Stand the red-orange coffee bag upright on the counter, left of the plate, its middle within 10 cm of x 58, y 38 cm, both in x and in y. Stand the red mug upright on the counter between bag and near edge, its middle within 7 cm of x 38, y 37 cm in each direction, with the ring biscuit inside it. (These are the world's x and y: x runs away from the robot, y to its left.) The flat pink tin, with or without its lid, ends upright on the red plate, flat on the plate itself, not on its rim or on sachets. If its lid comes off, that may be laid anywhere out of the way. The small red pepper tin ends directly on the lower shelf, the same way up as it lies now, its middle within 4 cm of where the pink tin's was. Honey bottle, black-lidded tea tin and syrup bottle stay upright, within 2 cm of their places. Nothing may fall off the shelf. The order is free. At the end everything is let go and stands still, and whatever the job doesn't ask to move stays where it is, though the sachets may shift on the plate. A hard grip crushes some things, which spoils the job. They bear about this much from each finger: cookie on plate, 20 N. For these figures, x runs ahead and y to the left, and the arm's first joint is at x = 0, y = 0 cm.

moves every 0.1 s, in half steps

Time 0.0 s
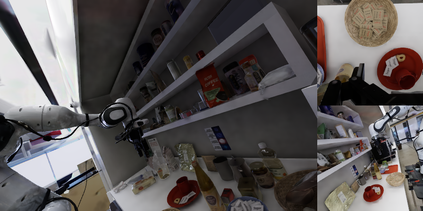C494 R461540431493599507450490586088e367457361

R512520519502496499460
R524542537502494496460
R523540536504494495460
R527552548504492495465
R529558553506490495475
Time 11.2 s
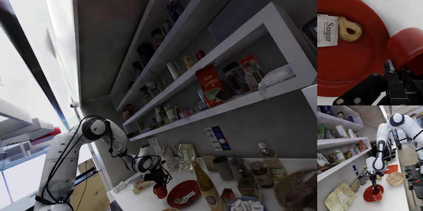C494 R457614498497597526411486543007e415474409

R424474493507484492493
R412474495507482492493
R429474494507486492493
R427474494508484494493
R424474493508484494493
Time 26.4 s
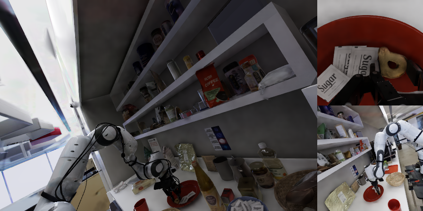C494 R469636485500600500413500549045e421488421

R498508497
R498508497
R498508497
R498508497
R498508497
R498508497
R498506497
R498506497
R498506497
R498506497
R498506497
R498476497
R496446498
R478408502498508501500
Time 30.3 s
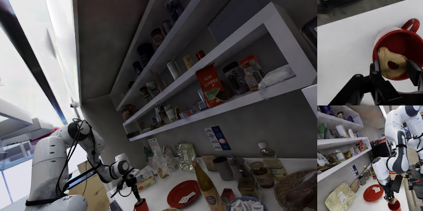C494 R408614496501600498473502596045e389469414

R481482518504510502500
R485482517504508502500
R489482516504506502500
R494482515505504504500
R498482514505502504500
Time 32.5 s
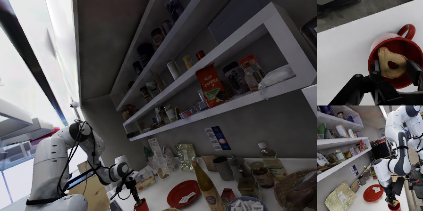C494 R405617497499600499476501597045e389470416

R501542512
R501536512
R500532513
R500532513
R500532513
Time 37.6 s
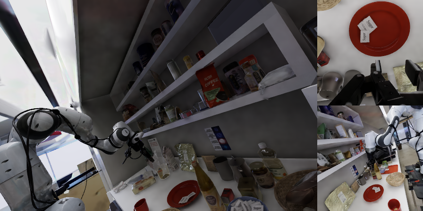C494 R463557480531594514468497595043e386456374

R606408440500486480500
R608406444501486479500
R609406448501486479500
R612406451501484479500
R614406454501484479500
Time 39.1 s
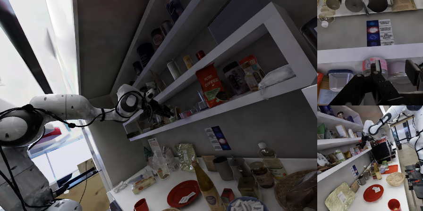C494 R523502452559574533454496589043e388456364

R580454496499490486500
R552480508495492491500
R528496516494492492500
R518502516494492495500
R515504513494494495500
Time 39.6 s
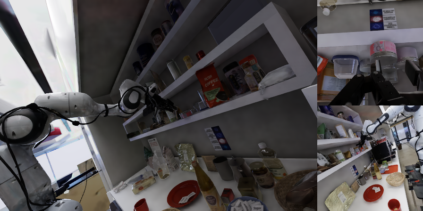C494 R530497451561571535452497588043e391456367

R515504509495494496500
R513502507495496496500
R509502505
R505500504
hold
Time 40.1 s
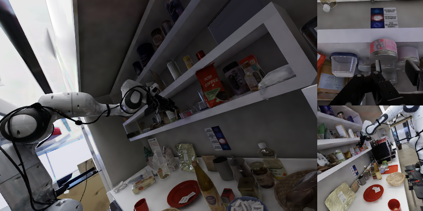C494 R532498452561571534451501587043e392456369

hold
hold
hold
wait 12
R507512499501500502529
R518524501501500502529
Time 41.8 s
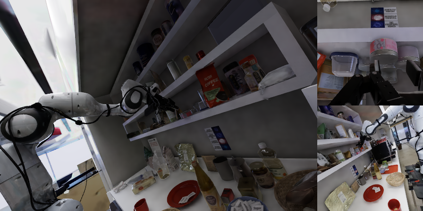C494 R532498452561571535451500587051e393457369

R533540507500500500527
R547554514499500498517
R541546516499500498507
R542544521
R541536524
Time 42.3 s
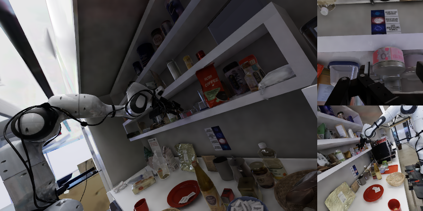C494 R537505453560572535451498587072e396457374

R541530524
R538520519
R536518517
R532514515
R531514514
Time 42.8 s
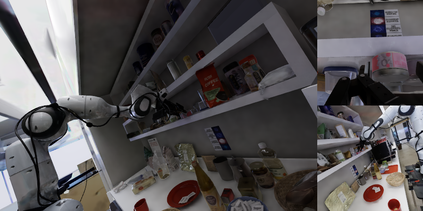C494 R540510456560572535451498587072e398458379

R531514514
R530514512
R531514511
R530514509
R528510506
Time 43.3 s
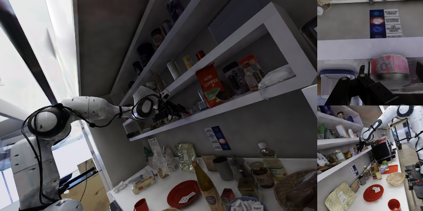C494 R542512457560572536451498587072e400459382

R524506504
R522502503
R520500502
R518500501
R518502501
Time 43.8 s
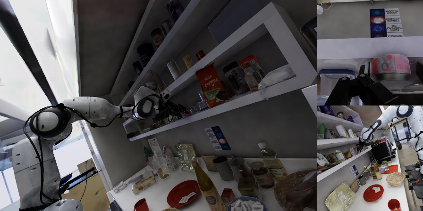C494 R543512458560571535451499587072e400459384

R517504502
R512502503
R507502502
hold
hold
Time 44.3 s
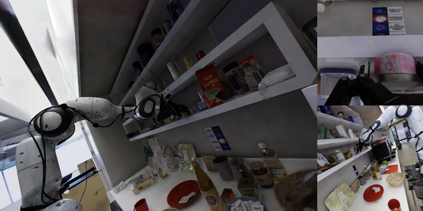C494 R545513458561571534451500587072e402460386

R497498500
R497498500
R496498501
R496500501
R496500501
R494500499
R496500498
R496500498
R496500498
R496500498
R494500499
R496500498
R496500498
R496500498
R496500498
R496502498
R496504498
R497504500
hold
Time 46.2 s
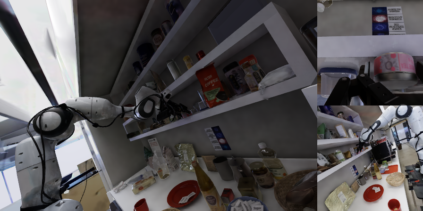C494 R545513458561571535451500587072e401460385

hold
hold
hold
R500500500500500500460
R500500500500500500460
R500500500500500500460
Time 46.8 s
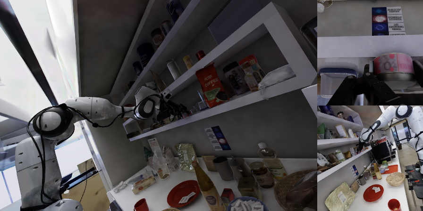C494 R545513458561571535451500587060e401460385

R500500500500500500460
R500500500500500500460
R500500500500500500460
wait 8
R480482490500506500490
R458466479500512500490
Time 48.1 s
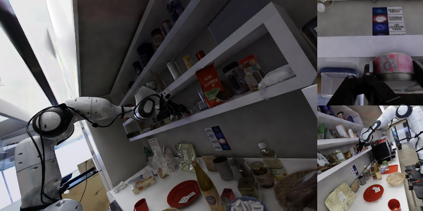C494 R544512457562571534451501587060e401459384

R431468470500528500490
R409480464503540500490
R421494470505534504490
R426524487505532504490
R434550500505532504490
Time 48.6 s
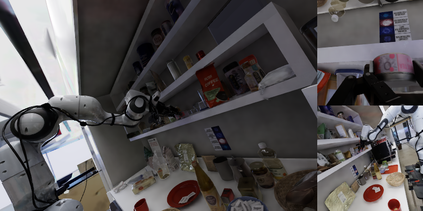C494 R532510454567571522467502594060e394457373

R445564507504530502490
R459576519504526502490
R473580524503522500490
R481582528503520500490
R496560521502516499490
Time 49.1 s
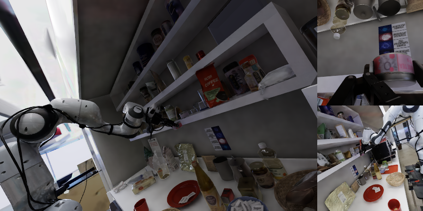C494 R522524459568572515477501597060e393457374

R500562526502516499490
R503566530503516498490
R501578537503516498490
R505564532503514498490
R504566535502512496490
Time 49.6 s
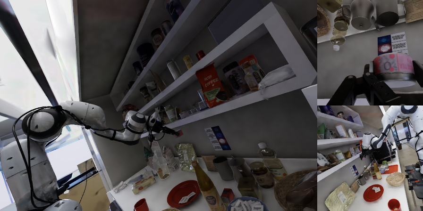C494 R519536464568572511483501599060e395457380

R503568536502512496490
R499578541504514495490
R501562534505512496490
R500566538505512496490
R498568540505512496490
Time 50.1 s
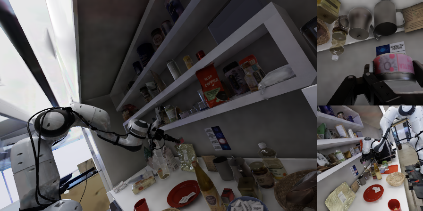C494 R515549469569572507488501599060e398459386

R494576545505514496490
R500562538503512498490
R498564540502512496490
R499566541501512494490
R499574544502514493490
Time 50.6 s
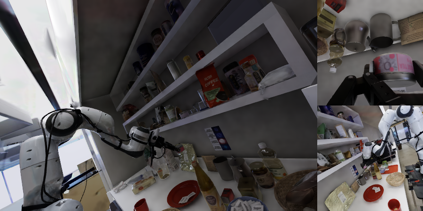C494 R510562475568573505493500600060e400462394

R505558536502512493490
R504560538499514493490
R502564539499514493490
R498572542501516492490
R503556536501514492490
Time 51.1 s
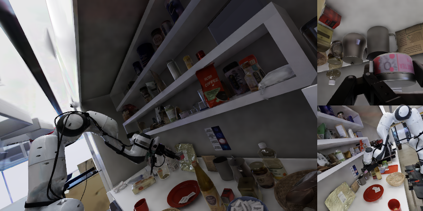C494 R505575480568574502497500600060e402465402

R503560536501514492490
R501564537500514490490
R495572539500516490490
R501558534498514491490
R498562537500514490490
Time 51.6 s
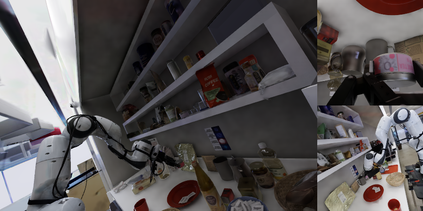C494 R499587485568574498502501600060e403470411

R497564538500514490490
R492574539501516492490
R499558534501512492490
R497564535501514492490
R495568536500514490490
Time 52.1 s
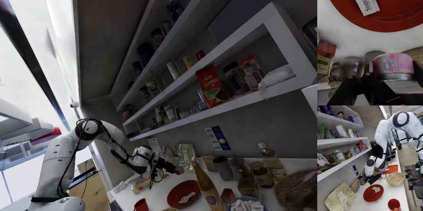C494 R494599490567574495507501600060e404476419

R490578539500516490490
R496562534501514492490
R494568535501514492490
R496572534501514492490
R491582535501516492490
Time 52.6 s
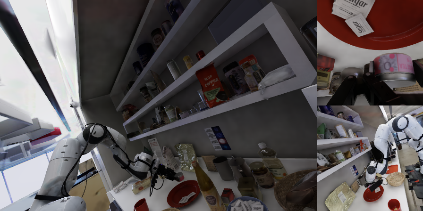C494 R489611494568573491511501599060e404483427

R496568531501514492490
R501572527501512492490
R509570521502512493490
R511568517502510493490
R512564516502510493490
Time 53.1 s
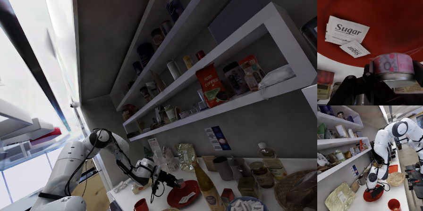C494 R486623497567573489514502599060e404491433

R512554516502508493490
R512546516502508493490
R514538515502506493490
R513534513502506493490
R514530512504506492490
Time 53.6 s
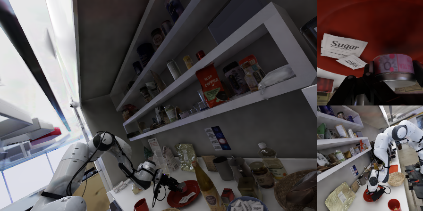C494 R486630497568573488515502599060e405497437

R514530512504506492490
R514530512504506492490
R514528512502504493490
R514522512504504495490
R513516510504504495490
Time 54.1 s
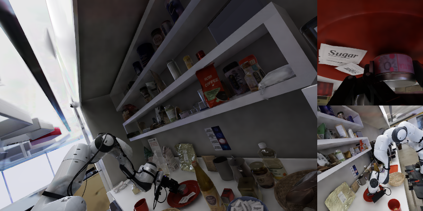C494 R486633497568573487516502599060e405499438

R513512510504504495490
R513510510505504494490
R513510510504504495490
R512510509504504495490
R512510509504504495490
R511508504
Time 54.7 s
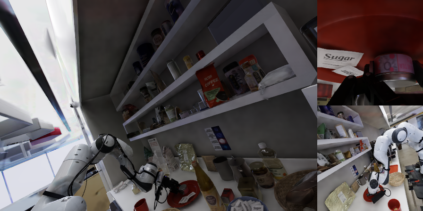C494 R487634499568572487518501598060e405501439

R507504502
hold
hold
hold
hold
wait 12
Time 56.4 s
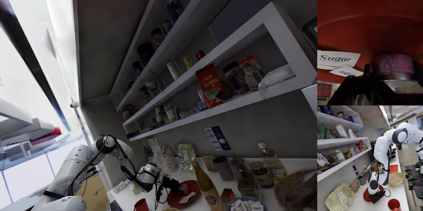C494 R488635499569571488518500598060e405502440

R498500497498500501517
R498500497498500501517
R498500497498500501517
R499498498500500500512
R500496503
